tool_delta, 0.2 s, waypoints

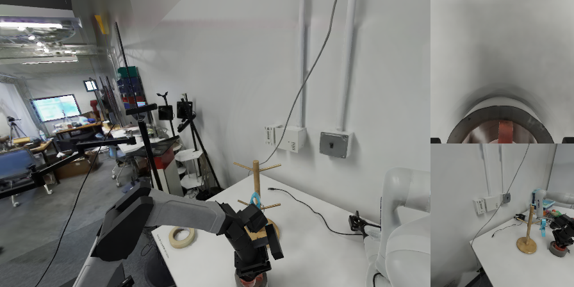R 27 587 373, 36 93 -2, -8 1 -100, 31. Camera 641, -4 33 94, 99 13 0

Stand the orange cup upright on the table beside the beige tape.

R499483447506507498511
